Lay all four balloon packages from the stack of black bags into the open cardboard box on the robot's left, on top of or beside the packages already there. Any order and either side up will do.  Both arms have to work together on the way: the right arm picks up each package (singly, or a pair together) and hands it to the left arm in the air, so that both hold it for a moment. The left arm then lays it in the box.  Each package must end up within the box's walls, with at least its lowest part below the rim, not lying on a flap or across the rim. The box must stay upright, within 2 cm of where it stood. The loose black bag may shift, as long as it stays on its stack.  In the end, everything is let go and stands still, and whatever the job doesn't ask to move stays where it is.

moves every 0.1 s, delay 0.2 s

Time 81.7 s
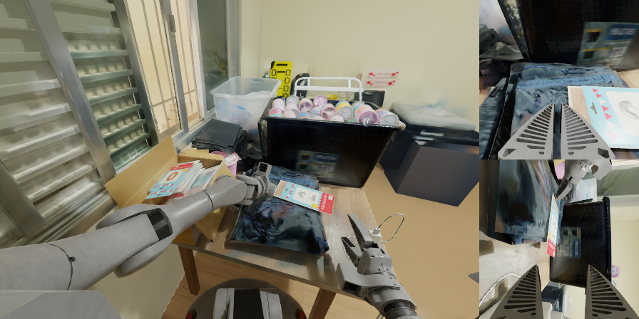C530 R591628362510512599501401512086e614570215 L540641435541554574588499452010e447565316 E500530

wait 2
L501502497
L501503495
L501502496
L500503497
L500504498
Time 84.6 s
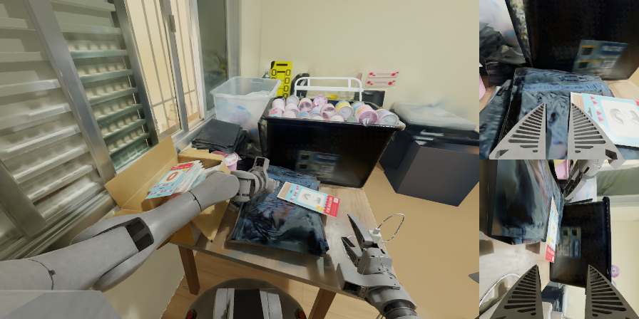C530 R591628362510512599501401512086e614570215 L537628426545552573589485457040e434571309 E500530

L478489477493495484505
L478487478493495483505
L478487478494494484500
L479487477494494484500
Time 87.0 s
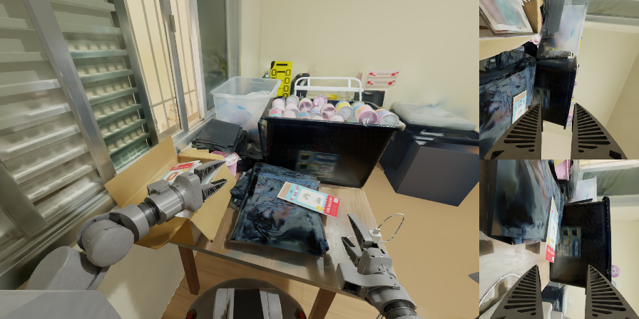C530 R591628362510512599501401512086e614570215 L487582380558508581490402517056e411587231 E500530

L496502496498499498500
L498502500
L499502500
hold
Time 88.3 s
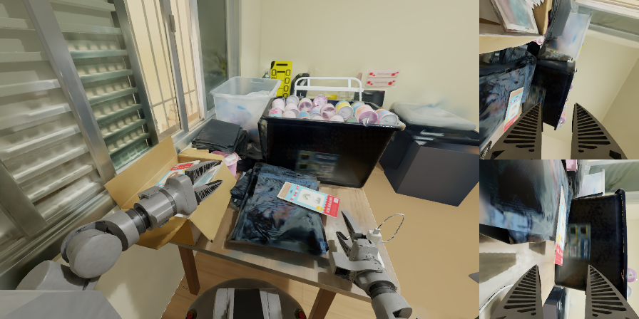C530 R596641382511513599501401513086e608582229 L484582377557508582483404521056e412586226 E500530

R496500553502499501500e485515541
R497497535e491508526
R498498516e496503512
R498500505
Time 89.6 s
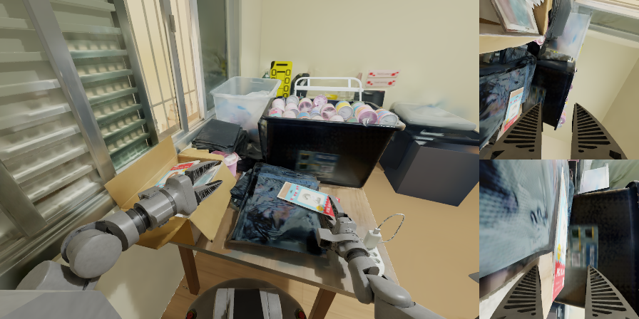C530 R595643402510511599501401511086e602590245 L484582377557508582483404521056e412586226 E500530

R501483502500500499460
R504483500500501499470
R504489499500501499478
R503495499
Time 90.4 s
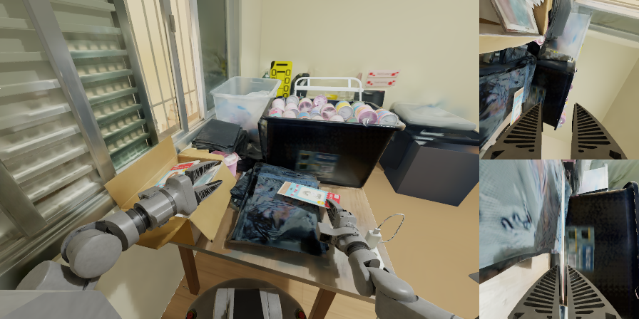C530 R594637403510513599501401513011e604588245 L484582377557508582483404521056e412586226 E500530

R501498500
hold
hold
hold
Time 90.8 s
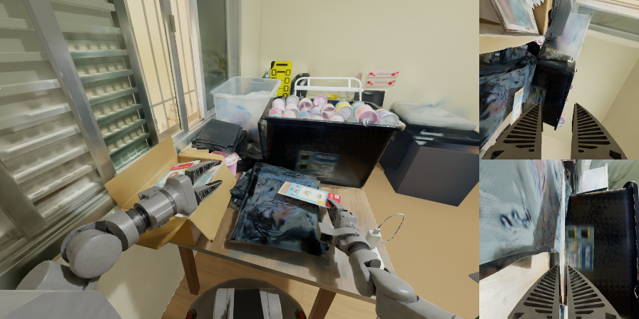C530 R594637403510513599501401513011e604588245 L484582377557508582483404521056e412586226 E500530

hold
R500500500500500500495
R500500500500500500495
R500500500500500500495
R500500500500500500495
R500500500500500500495
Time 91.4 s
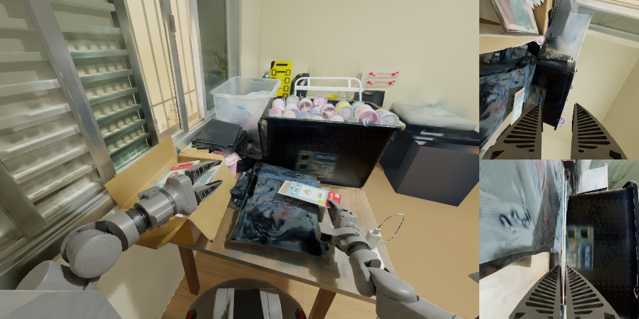C530 R594637403510513599501401512006e605588244 L484582377557508582483404521056e412586226 E500530

R500500500500500500495
R500488500501500500508
R501477500
R490464499500496500500
R479456497498491500500
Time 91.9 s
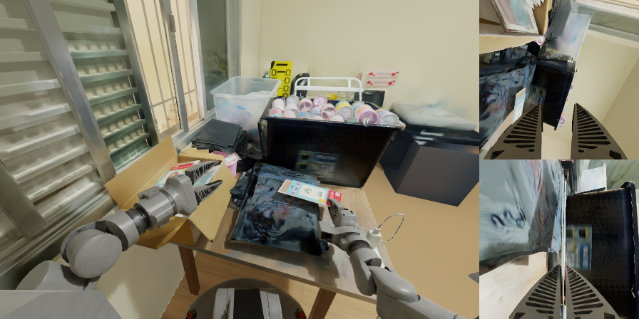C530 R594632403510511599501401511006e608585244 L484582377557508582483404521056e412586226 E500530

R468455497497487499500
R459460496496484499500
R454462496496482499500
R454462496496482498500
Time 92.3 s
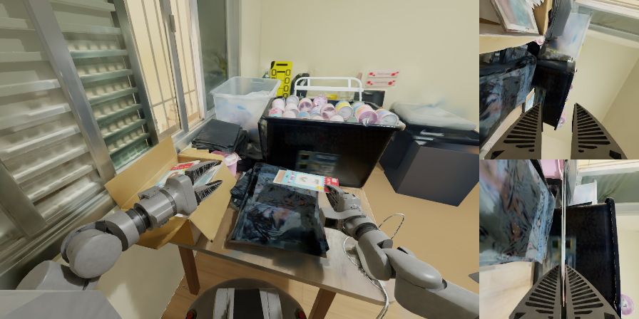C530 R584614403495514599498401514006e618575244 L484582377557508582483404521056e412586226 E500530

R454463495496482498500
R453462495496481499500
R453463495496481499500e510479509
R454464495496482498500e504490509
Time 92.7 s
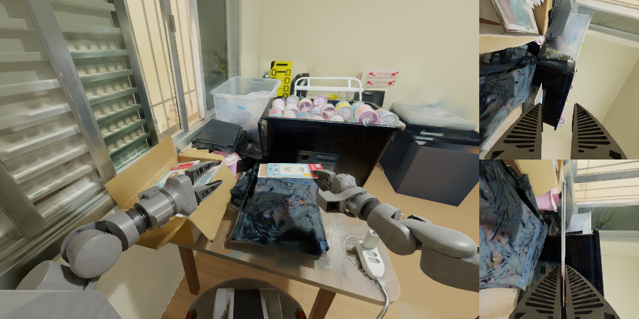C530 R567597403472519594493402518006e627562248 L484582377557508582483404521056e412586226 E500530

R456470493495483499500
R458466495496483499500
R469466500499487499500e496506517
R478472502500491499500e492517513
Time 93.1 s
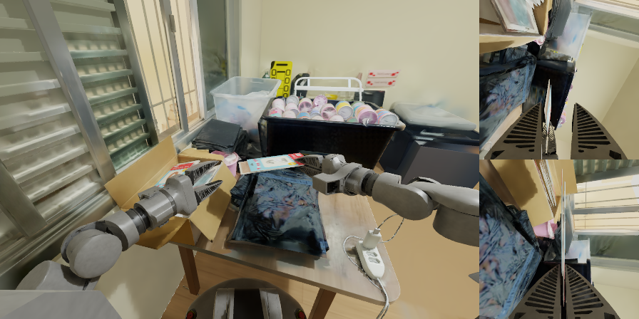C530 R551586401453525584487403521006e630557252 L484582377557508582483404521056e412586226 E500530

R488483502500496501500
R495489502
R498498500
R498499499
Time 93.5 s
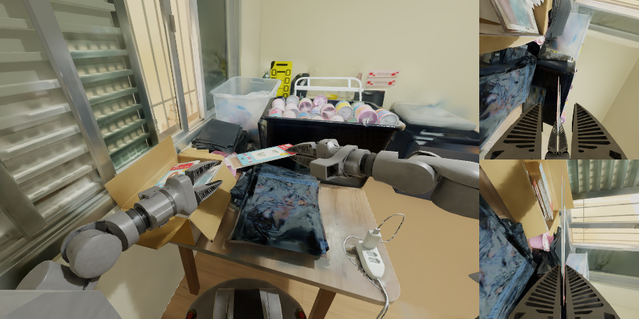C530 R544577401445527579483404521006e629559257 L484582377557508582483404521056e412587226 E500530

R498499499
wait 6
L506499504500501499500e501503506
L523499514501504498500e504509524
L542497525502508497500e506514545
L553494529503510498500e508514557
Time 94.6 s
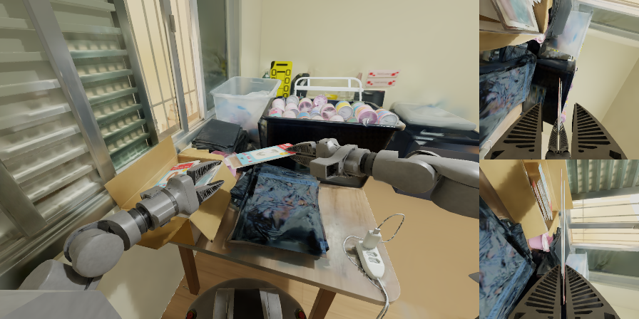C530 R543577401444527579484404521006e628559257 L489582379559507580482404522056e413588231 E500530

L551491527503509499500e508510555
L535491520503506500500e505505540
L513494511502503501500e502502519
L501497505
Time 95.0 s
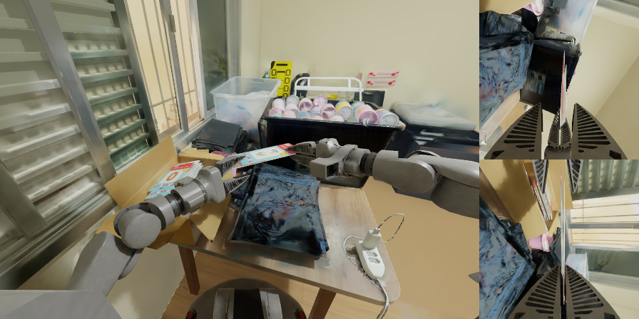C530 R543577401444527579484404521006e628559257 L507581386569504573483404522056e415592246 E500530

L499499502
hold
hold
hold
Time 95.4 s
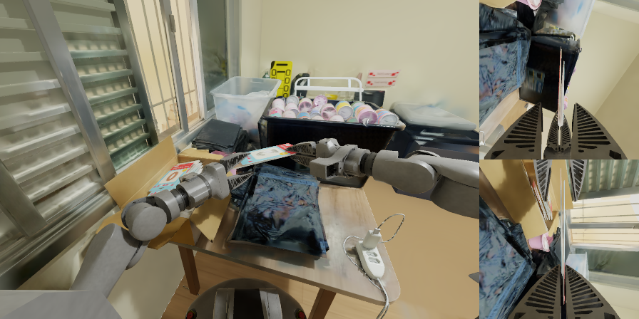C530 R543577401444527579484404521006e628559257 L509580388570504572484404521056e416592250 E500530

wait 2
L500500500500500500460
L500500500500500500460
L500500500500500500462
L500500500500500500487
L500501499500500500494
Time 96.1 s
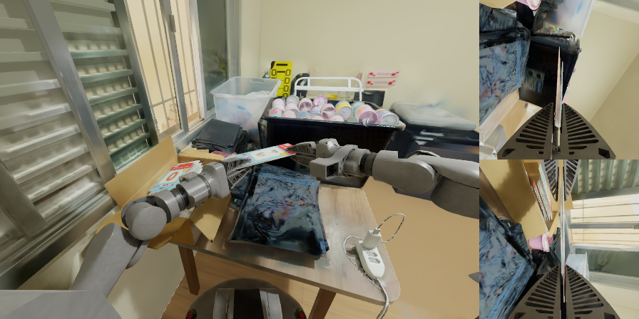C530 R543577401444527579484404521006e628559257 L509580388570504572484404521010e416592250 E500530

L500501499500500500495
L500501499500500500495
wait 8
R501499501500500500540 L500502500500500500508
R501499500500500500540
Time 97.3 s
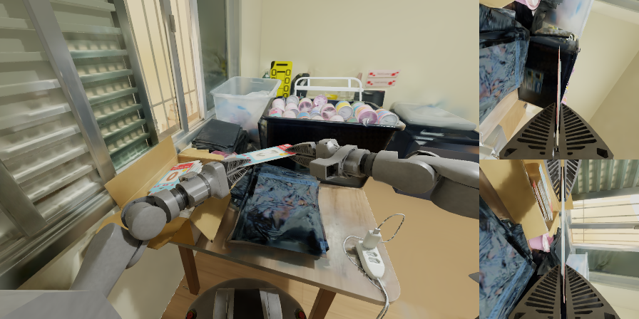C530 R543577401444527579484404521006e628559257 L509580388570503572483404520006e416592250 E500530

R500500500500500500540
R500502499500500500540
R500503499500500500535
R500503499500500499518
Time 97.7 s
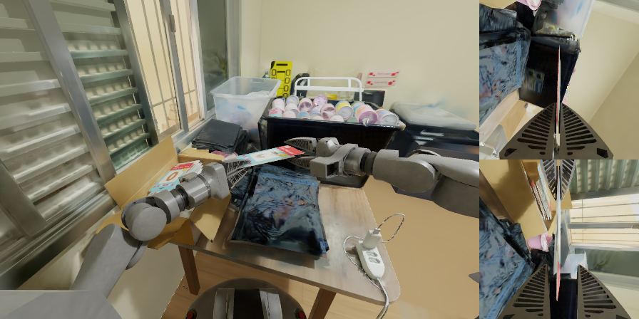C530 R543576402444526579484403520069e628559257 L509581388570504572484404521005e416592250 E500530

R500503499500500499505
R500503499
R500502499
hold
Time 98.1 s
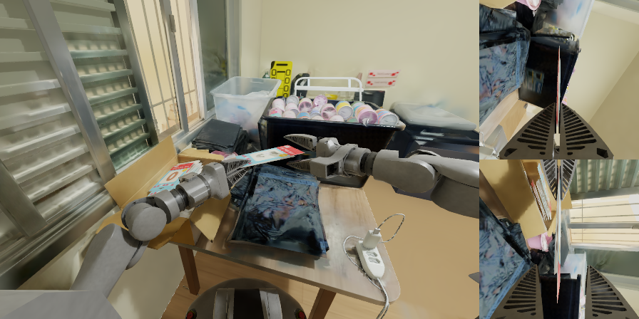C530 R544576401444526579484403520086e628559257 L509580388570503572483404521005e416592250 E500530

hold
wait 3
L496503505499498501500e503501500
L485511520498492502500e508504501
L467522538496484504500e515507503
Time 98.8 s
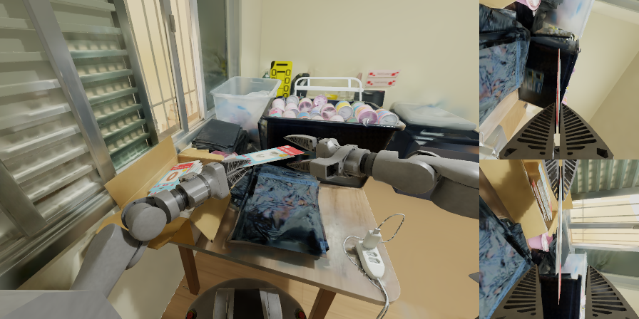C530 R543577401444526579484404520086e628559257 L509581389569504572484404521005e417593250 E500530

L448529551494477505500e522510505
L432532555493472505500e529511507
L420531551493468505500e533511509
L411528541493466504500e536510510
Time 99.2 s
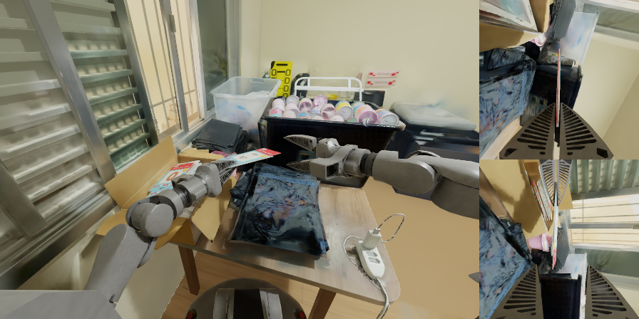C530 R543577401444526579484404520086e628559257 L489593407544514589485404523006e425596251 E500530

L408522527493466503500e538508511
L413515513494467502500e537506511
L423508501496470501500e534504511
L436503492497475500500e529502509
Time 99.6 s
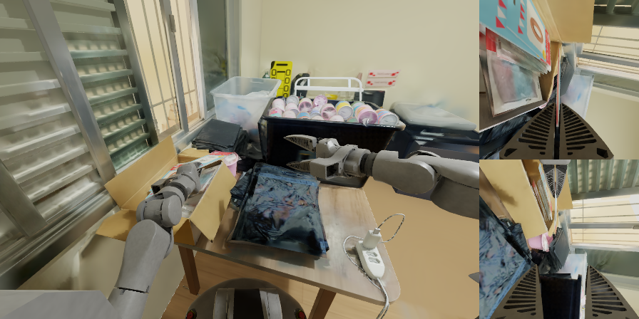C530 R543577401444526579484404520086e628559257 L452603419497525597482405524006e438599255 E500530

L454501489498481500500e522501507
L473500492499488499500e514500505
L490500497500495499500e506500503
L498500500
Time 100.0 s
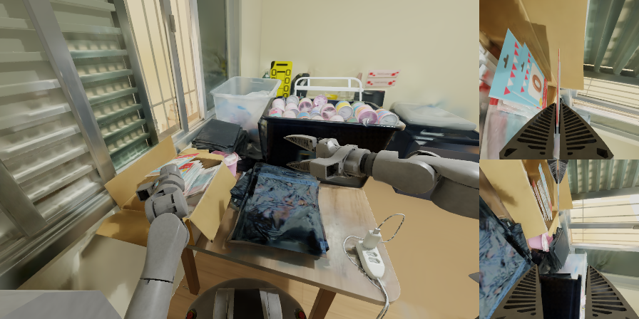C530 R543577401444526579484404520086e628559257 L432604416470527592477405521006e447600257 E500530

hold
hold
L499498500
L499498500
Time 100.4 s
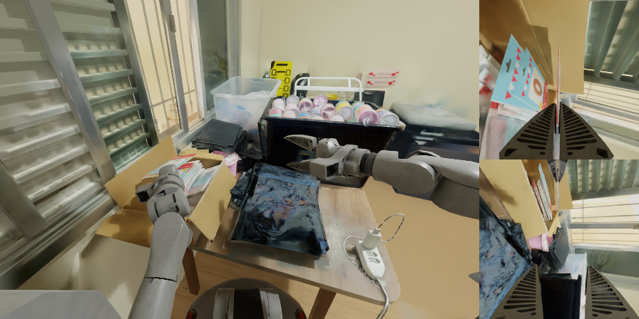C530 R543577401444526579484404520086e628559257 L432604416470527591476405520006e448600258 E500530

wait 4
L500513501e500500498
L500537501e500501493
L500547498e500501491
L500531496e500501494
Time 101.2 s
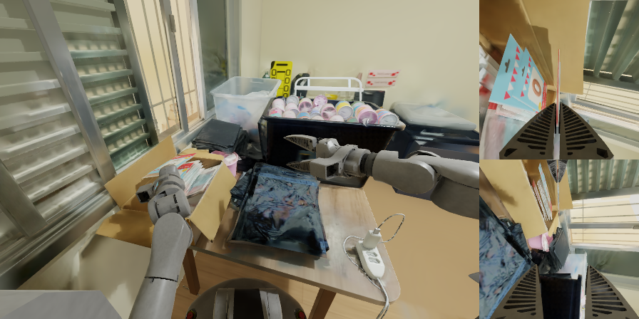C530 R543577401444526579484404520086e628559257 L432608417469526592476405519006e448600257 E500530

L500512498
L500504499
L501504499
L501503499
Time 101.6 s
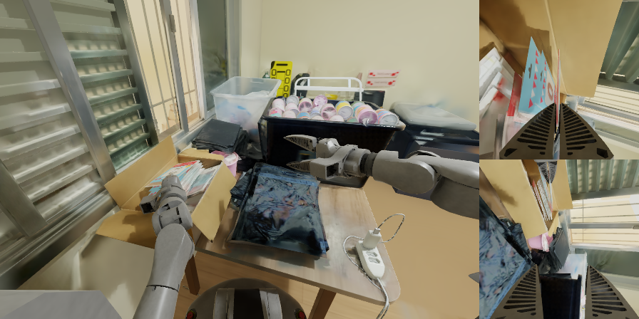C530 R543577401444526579484404520086e628559257 L432615416469527591476405520006e448600256 E500530

L501503499
L500503500
hold
hold
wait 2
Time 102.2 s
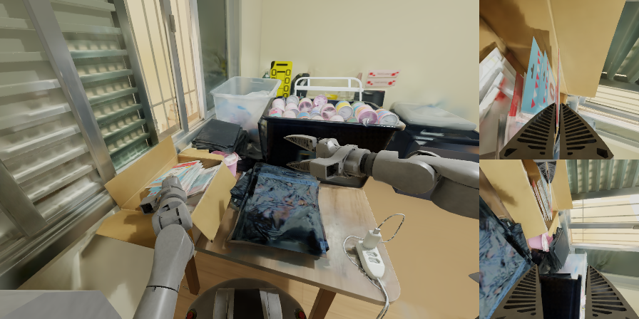C530 R543577401444526579484404520086e628559257 L432616416469527591476405520006e448600256 E500530

L500500500500500500524
L500500500500500500524
L500500500500500500514
hold
hold
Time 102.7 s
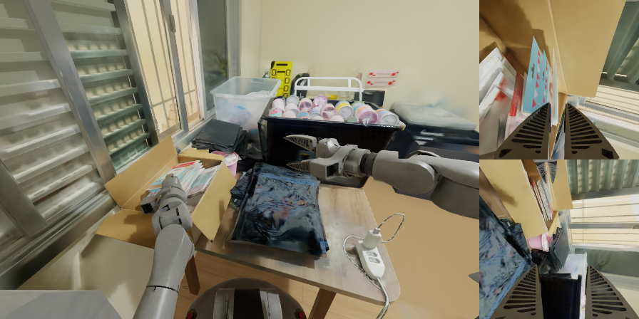C530 R543577401444526579484404520086e628559257 L432616416469527591476405520027e448600256 E500530

hold
hold
L513496494
L527493489
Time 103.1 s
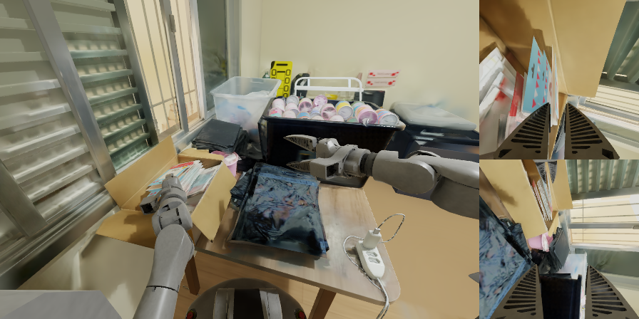C530 R543577401444526579484404520086e628559257 L432616416469527591476405520027e449600255 E500530

L533492485
L531493484e506500496
L525484480500499499511e499500494
L514475476500499501511
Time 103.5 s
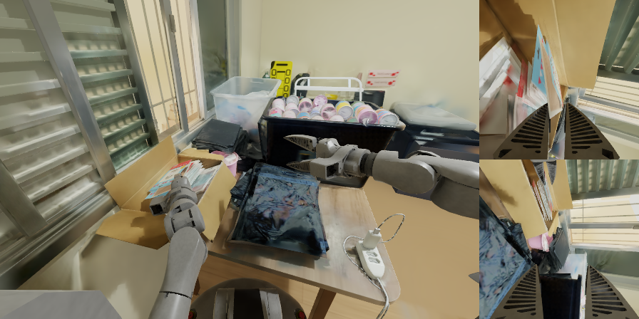C530 R543577401444526579484404520086e628559257 L445613411471527592476405520027e453600253 E500530

Re500500500 L506482484500499501519e495500495
L510480481500499500515
Re500500500 L506483487500499500508e493500500
L511476482
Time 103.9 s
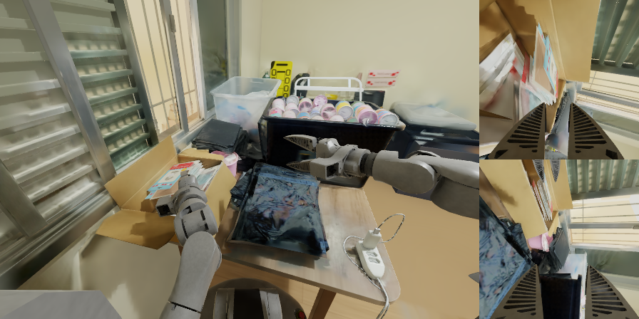C530 R543577401444526579484404520086e628559257 L451606404470527591476405520048e452600251 E500530

Re500500500 L506482487500500500511e494500500
L509480484501500499511
Re500500500 L505488489501499500506e495500502
L508483486
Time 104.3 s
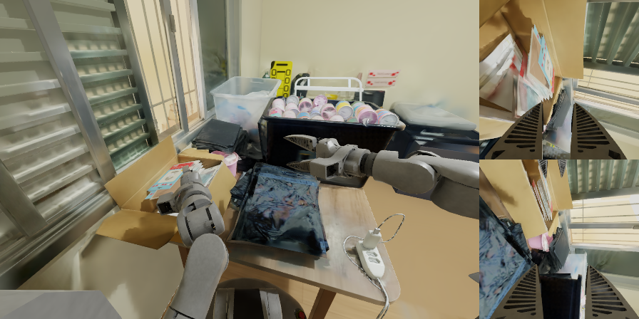C530 R543577401444526579484404520086e628559257 L455598398470527591476405521058e451600251 E500530

L504486490
L501492495
L499499498
L499498499
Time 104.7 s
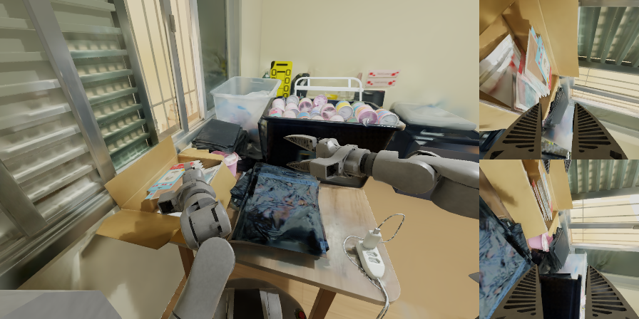C530 R543577401444526579484404520086e628559257 L457594395469527591476405520059e451600251 E500530

L499498499
L499498499
L500498499
hold
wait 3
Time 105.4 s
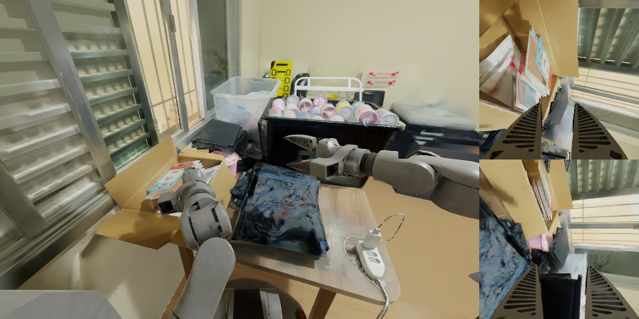C530 R544577401444526579483404520086e628559257 L457594395469527591476405520059e452600251 E500530

hold
hold
hold
hold
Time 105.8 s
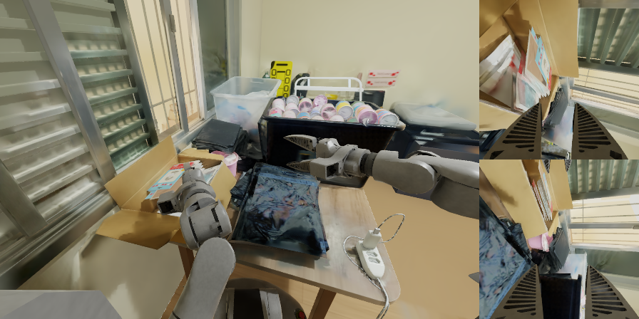C530 R544577401444526579483404520086e628559257 L457594395469527591476405520059e452600251 E500530

hold
hold
hold
hold
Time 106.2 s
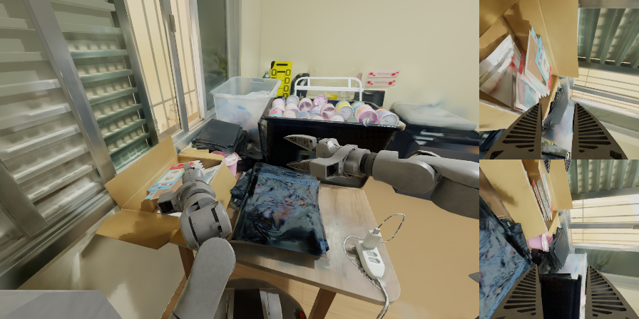C530 R544577401444526579483404520086e628559257 L457594395469527591476405520059e452600251 E500530

hold
hold
hold
hold
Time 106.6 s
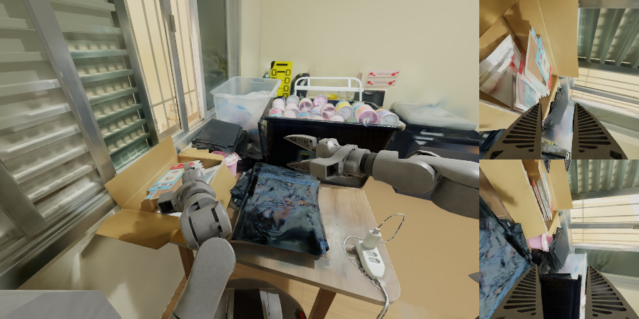C530 R544577401444526579483404520086e628559257 L457594395469527591476405520059e452600251 E500530

done
